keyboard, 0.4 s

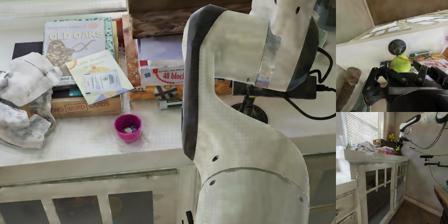R 173 658 670, 2 94 33, -100 0 6, 88. Camera 770, 0 74 67, 100 0 0

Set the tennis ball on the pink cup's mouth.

> f1
